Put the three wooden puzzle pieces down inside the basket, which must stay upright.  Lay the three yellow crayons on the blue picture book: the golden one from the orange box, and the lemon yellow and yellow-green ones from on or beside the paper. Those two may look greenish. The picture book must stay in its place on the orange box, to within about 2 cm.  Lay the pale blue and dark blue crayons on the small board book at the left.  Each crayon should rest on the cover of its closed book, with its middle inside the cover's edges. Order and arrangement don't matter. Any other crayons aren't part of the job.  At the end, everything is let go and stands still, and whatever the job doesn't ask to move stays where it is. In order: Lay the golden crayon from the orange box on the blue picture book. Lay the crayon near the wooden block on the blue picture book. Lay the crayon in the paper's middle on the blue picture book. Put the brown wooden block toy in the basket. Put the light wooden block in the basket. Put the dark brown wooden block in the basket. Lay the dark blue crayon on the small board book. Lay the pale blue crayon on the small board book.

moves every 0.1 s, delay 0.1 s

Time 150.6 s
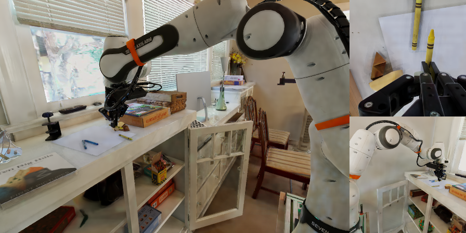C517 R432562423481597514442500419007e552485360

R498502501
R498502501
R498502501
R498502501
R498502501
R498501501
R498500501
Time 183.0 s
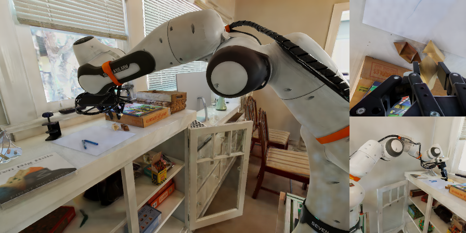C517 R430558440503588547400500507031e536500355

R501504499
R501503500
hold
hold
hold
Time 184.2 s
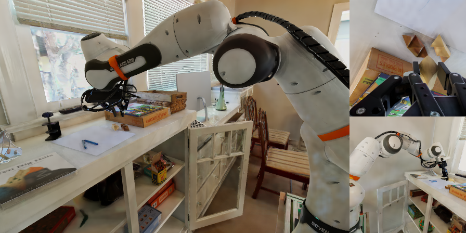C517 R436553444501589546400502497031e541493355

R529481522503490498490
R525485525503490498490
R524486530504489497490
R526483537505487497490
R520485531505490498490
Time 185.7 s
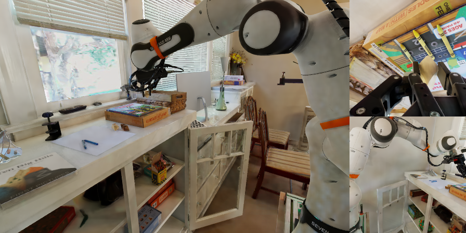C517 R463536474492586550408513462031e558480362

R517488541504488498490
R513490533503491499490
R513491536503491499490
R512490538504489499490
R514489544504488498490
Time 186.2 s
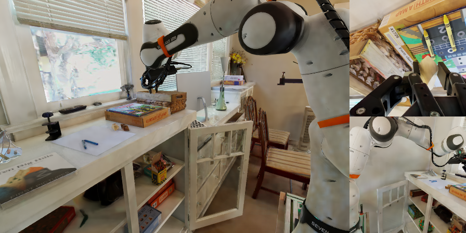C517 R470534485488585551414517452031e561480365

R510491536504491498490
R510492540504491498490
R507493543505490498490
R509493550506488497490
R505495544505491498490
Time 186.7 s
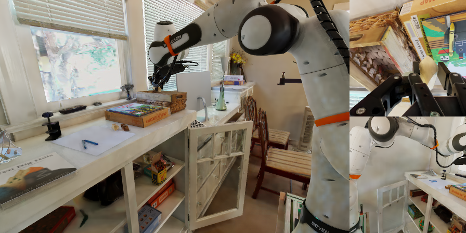C517 R478532496484584551421520442031e563481370

R505499548506491498490
R504501551506490497490
R506503557507489497490
R503502548506492497490
R503506550506492497490
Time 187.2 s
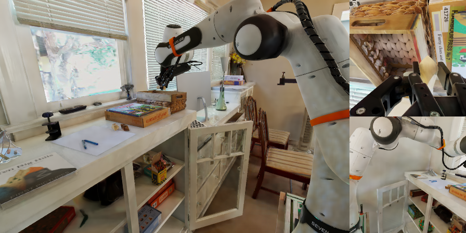C517 R484533509480583552429525434031e563484376

R502509551506491497490
R503512556507489497490
R501510548506492498490
R501515549507491497490
R499519549507490497490
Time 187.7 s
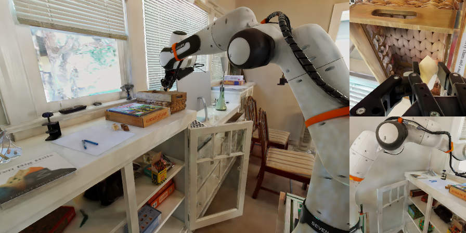C517 R487537521478582553438530428031e562490384

R499524553507489497490
R499519545506492498490
R498524544506493498490
R496528542506492498490
R494531542506492498490
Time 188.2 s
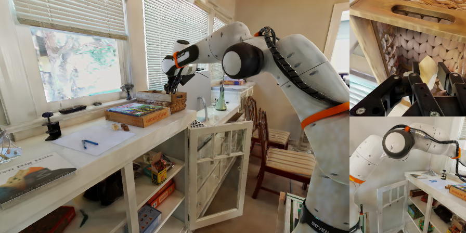C517 R489545531475581554447535423031e562497392

R495527537506494499490
R494525535505496500490
R492521531504498501490
R491518529504498501490
R492516527504499501490
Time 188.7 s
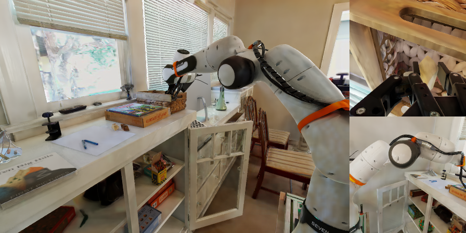C517 R488555538474580554451538421031e560506398

R493515525503499501490
R494513523503499501490
R495512522
R496511520
R497512519
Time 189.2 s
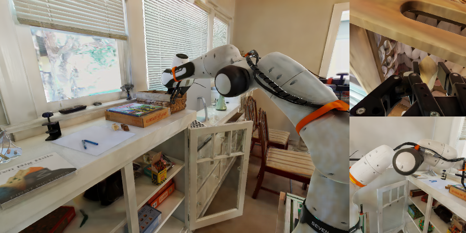C517 R486559542474579556452539422031e559512401

R497512518
R498510515
R499508513
R500506511
R500505509
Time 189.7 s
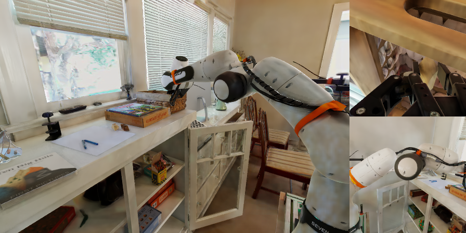C517 R485560545473578557452540422031e559516403

R500505508
R501506508
R500503508
R498497508
R495489505
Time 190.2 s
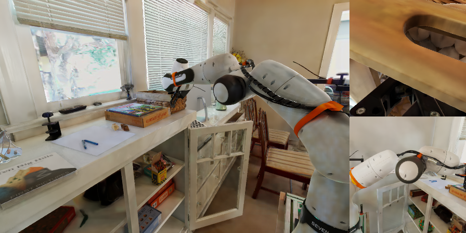C517 R487565546474579555452539422031e559519405

R494485502
R495486500
R497491499
R500497499
R501502499
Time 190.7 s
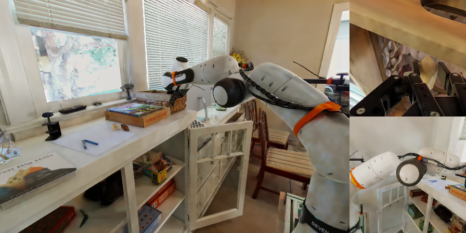C517 R485561547473578557452540422031e559521406

R501503499
R501503499
R501502499
R501501499
hold
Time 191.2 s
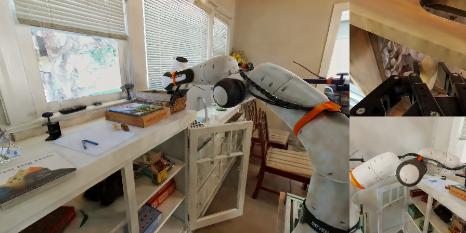C517 R485562547473578556452540422031e559521406

hold
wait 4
R501500499500500500514
R501499499500500500511
R501499499500500500511
R500498499500500500505
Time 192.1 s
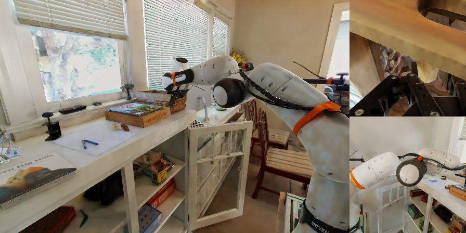C517 R485562547473578556452540422042e559521406

R500498499
R500498499
hold
hold
hold
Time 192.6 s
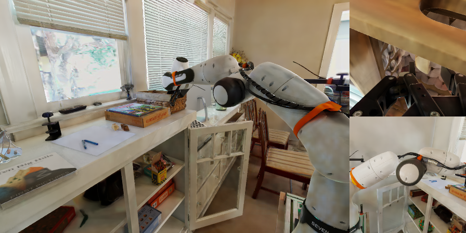C517 R486561547473578556452540422041e559521405

hold
hold
hold
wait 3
R504487492
R508474484
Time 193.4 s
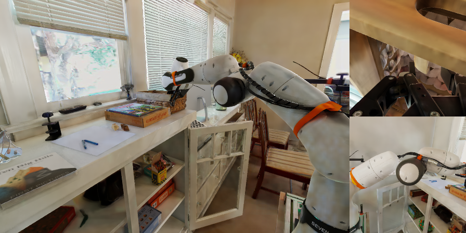C517 R485561546473578556452540422041e559518404

R506455474497502501500
R503441465493504501500
R496439454490506500500
R491444446488508500500
R487461446489508500500
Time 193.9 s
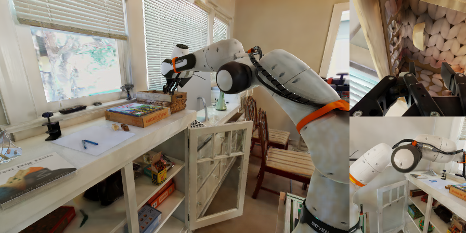C517 R483541535472580553450535421041e560506398

R486476450490508500500
R487487455491508499500
R495496470493508498500
R495499471494508497500
R493500468494508497500
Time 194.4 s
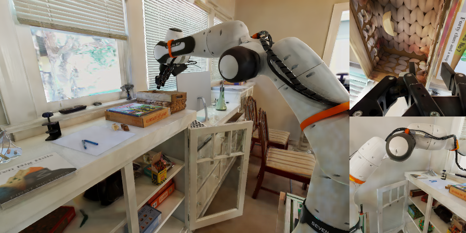C517 R475533519472584546447526419041e559497390

R489499462494508497500
R493498470495507498500
R492499468495508498500
R492502467495508497500
R489504463494509497500
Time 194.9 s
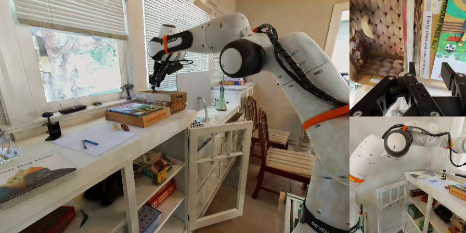C517 R468533507473587541444520420041e557494385

R492503471496508497500
R490504470496508497500
R490505469495508497500
R487507465495509497500
R492505474496508497500
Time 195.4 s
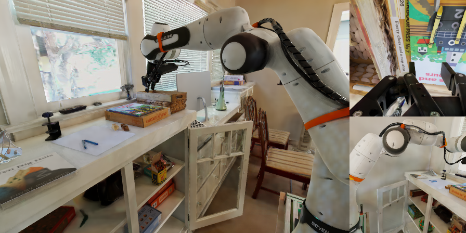C517 R461535494475590535440514421041e555492380

R490506473497508497500
R489507472496508497500
R486509468496509497500
R491507476497508497500
R489508475497508497500
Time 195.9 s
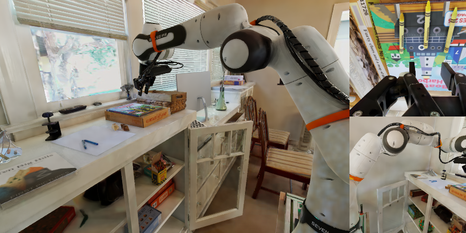C517 R453539481476592531437509423041e553491376

R488509473496508497500
R485511469496509497500
R489508477497508497500
R486510476497508497500
R485512476497508497500
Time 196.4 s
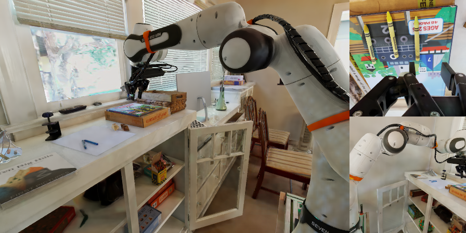C517 R446542470478594526434505425041e551491373

R480515473496509497500
R483513481498508497500
R480515480497508497500
R477516480497508497500
R474517479497509498500
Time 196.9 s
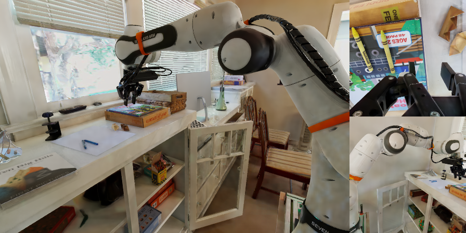C517 R441548458481596521431502428041e548492370

R476513485498508498500
R476511488499507499500
R478509492499506499500
R479508495500506499500
R480507496500506499500
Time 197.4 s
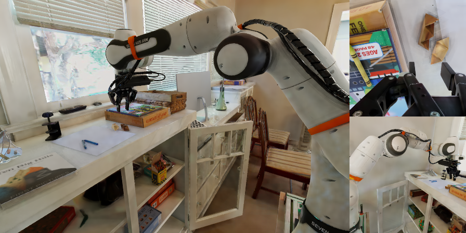C517 R434553450482597518429500430041e545495369

R481507497500505499500
R483506499500505499500
R485505500500505499500
R486504500500505499500
R486504500500505499500
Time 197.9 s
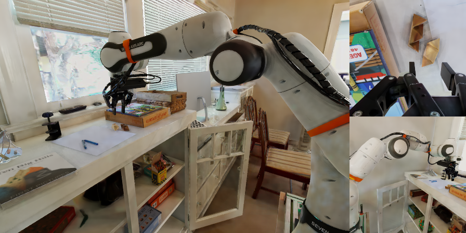C517 R430555448483597518428500430041e542498369

R486504499500505499500
R488503501500505500500
R490502502500505500500
R492501504500505500500
R493500504500505500500
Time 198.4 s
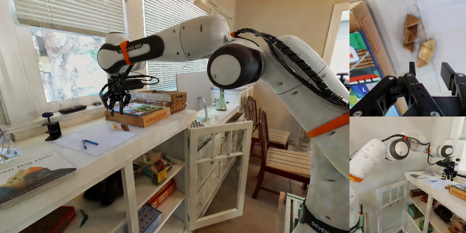C517 R428556446483597518428500431041e540500370

R493500504500505500500
R493500504500505500500
R492498505501503500500
R492493506
R492486506502501502500
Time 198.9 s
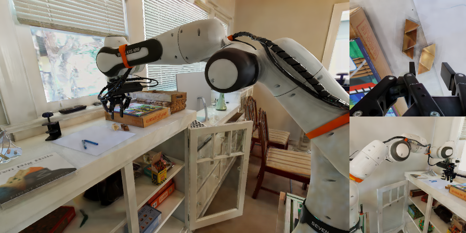C517 R428560446486598516425501433041e539502370

R493482505502500503500
R495482502502500502500
R498488500
R500496499
hold
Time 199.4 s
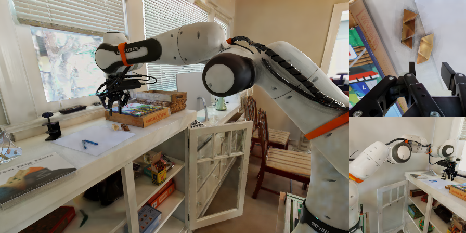C517 R426555447484597518425500434041e538504371

R502503500
R502503500
R502502500
R502501500
hold
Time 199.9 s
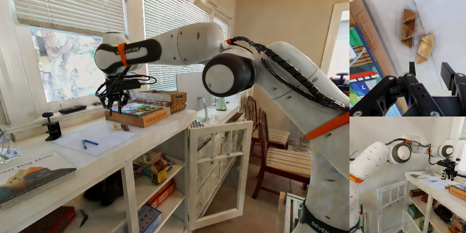C517 R426556448484597519425501434041e538505372

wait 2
R497514502500497500500
R493524504500495500500
R490530505500493501500
R488530508501493501500
R489527508501494502500
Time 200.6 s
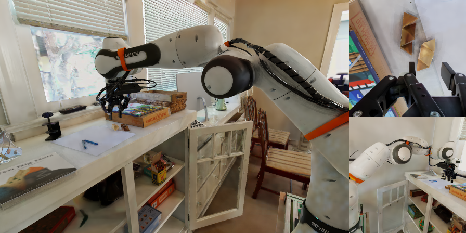C517 R426563448486597517426501432041e537506372

R490521508501495502500
R490516507501495502500
R491512505501495502500
R491509505501495502500
R491508505501495503500
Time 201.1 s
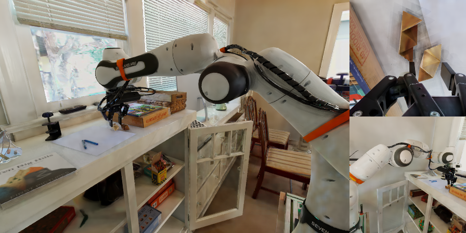C517 R425570449486598517427502431041e536509373

R491508505501496503500
R492509505501496503500
R493508504500496502500
R494505504500496502500
R494502503500496502500
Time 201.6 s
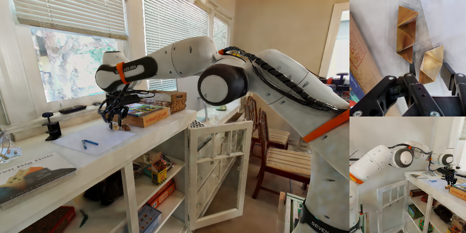C517 R424573450486597517428502431041e535510374

R493500503501496502500
R493499503501496503500
R493499503501496503500
R494500502500497502500
R496501501
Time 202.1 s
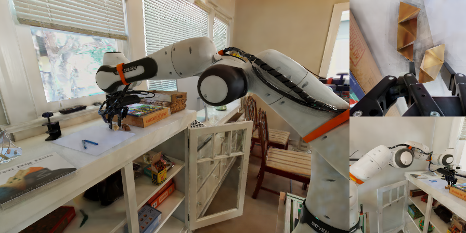C517 R423573450484597518429501429041e535511374

R497501500
R497500501
R498499501
R498499501
R499499501
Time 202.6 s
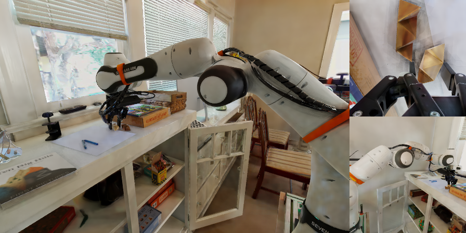C517 R423573450483597517430500428041e535511374

hold
hold
hold
hold
R501500500500500500460
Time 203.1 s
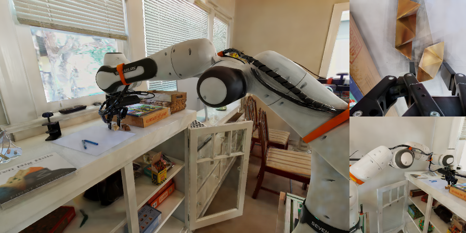C517 R422573451483597517430500428041e535512374

R501499499500500500460
R501499499500500500461
R501499499500500500470
R501499499500500500479
R501500499500500500479
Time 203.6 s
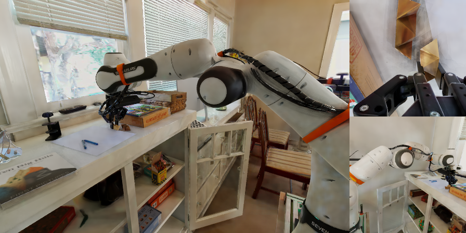C517 R422573451482597517430500428021e535511374

R501500499500500500479
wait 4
R502493498
R504487497
R507472495
R510459492
R510465492
R511477491499500497490
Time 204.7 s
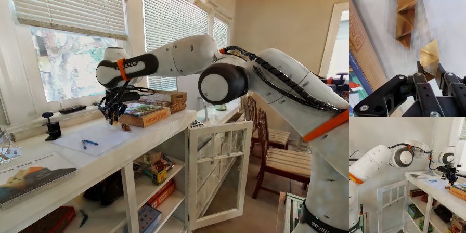C517 R422565450480596518430499428021e536509374

R509490493499500496490
R508500495499500496490
R506502496500500497490
R506502497500500497490
R505501498
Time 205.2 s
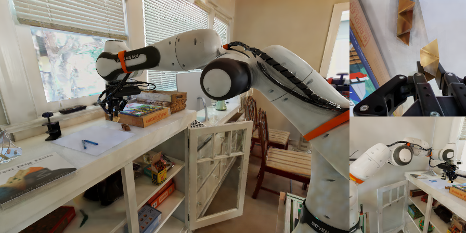C517 R423562449481597517430499428020e537507373

R504500499
R503500500
R502499501
hold
hold
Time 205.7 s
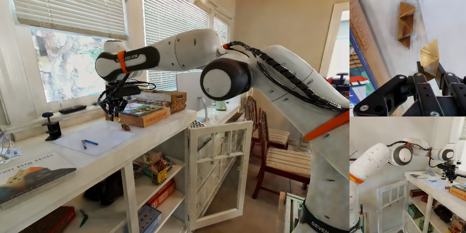C517 R424563449483597517430500428020e537507373

hold
hold
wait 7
R510485506501501501490
R519469513502501502490
R530456525504501504490
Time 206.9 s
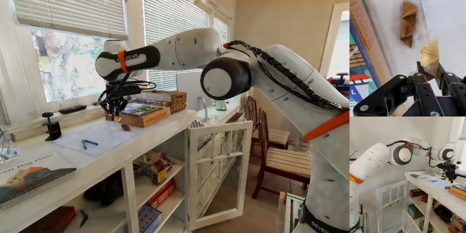C517 R426560450483597518430501429020e539504373

R538449535505501506490
R538456538505501506490
R535466538504500506490
R529475536504500505490
R517486526503500505490
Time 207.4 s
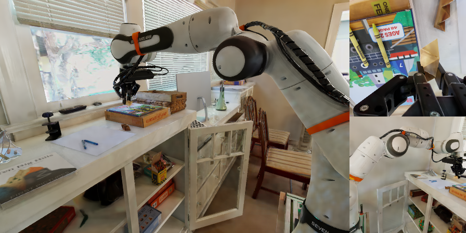C517 R440543463480595524428502430020e547494372

R514488527503500505490
R514487529504499505490
R517483535504499506490
R513486530504499505490
R514485531503500506490
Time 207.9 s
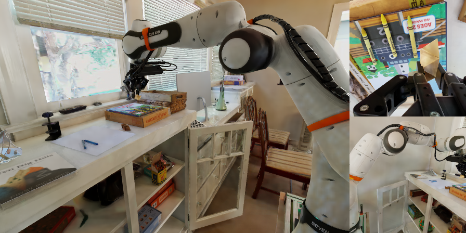C517 R449538473478594528428503431020e552491374

R514485533503500506490
R516485537504500507490
R511488531503499507490
R512489533503499507490
R513489534503499507490
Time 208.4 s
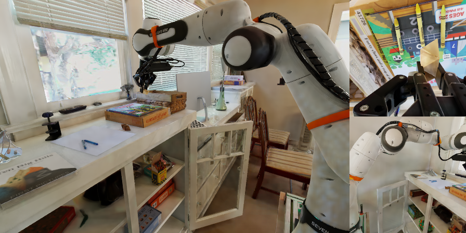C517 R457533484476592531427504432020e555489376

R515488539503499508490
R510490532503499507490
R511491535503499507490
R511491537504500507490
R513491542504500508490
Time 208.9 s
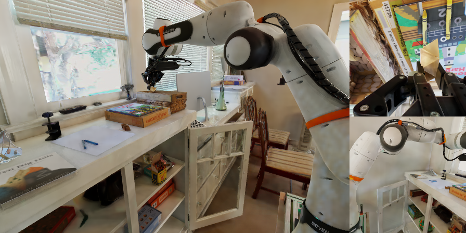C517 R466531495473590534427503432020e558489379

R508493536504499507490
R509496540504499507490
R508499543505499507490
R509501549505500507490
R504502542505500507490
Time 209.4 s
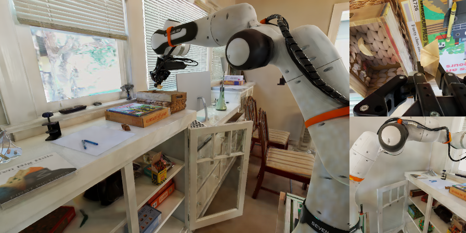C517 R475530506470588537426503433020e561490383

R503505545505500507490
R502507547505499507490
R504509551506499507490
R501507544505499507490
R500512544505499507490
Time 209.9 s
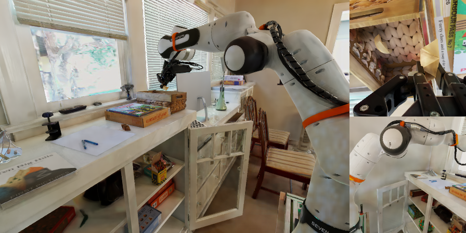C517 R482534518468586540425503434020e562493388

R499517544506499508490
R500521548506499508490
R498518541506500507490
R497522539505500507490
R495527537505500508490
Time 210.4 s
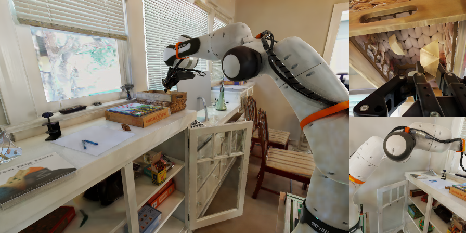C517 R486542528466584543425503434020e563499394

R494530536505499508490
R495525532505499507490
R492523530505499506490
R488518527504500506490
R486515525504500506490
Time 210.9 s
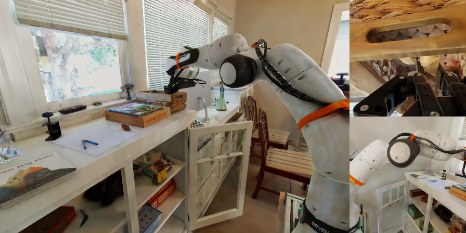C517 R487553535464582544425503434020e562504398

R485513524503500506490
R487511524503500506490
R488508523503500506490
R489507522503500505490
R490506520503500505490
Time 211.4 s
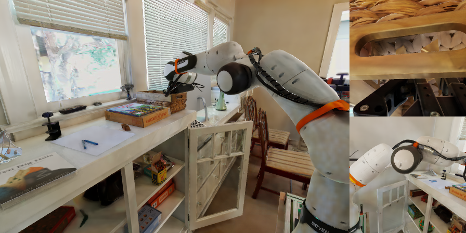C517 R485558538463582545425503434020e561510401

R490506519502500505490
R491507518502500505490
R492505516502500506490
R493503514501500506490
R493500513501500506490
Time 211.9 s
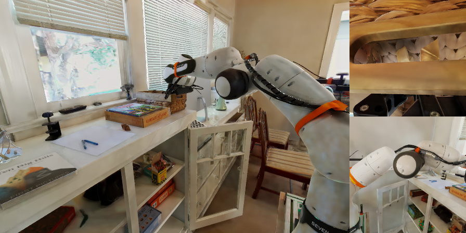C517 R484561540463581545426503433020e560514403

R494498512501500505490
R494498512501500505490
R494499511501500505490
R495499510501500504490
R495495508502500503490
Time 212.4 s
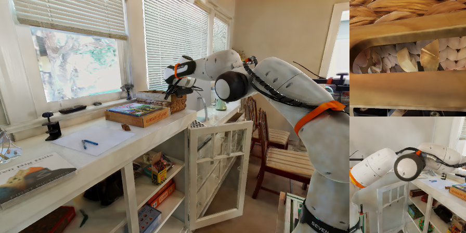C517 R484563542461581545425501434020e561517404

R494488505503499502490
R493484502503499502490
R495485500
R498491499
R500497499
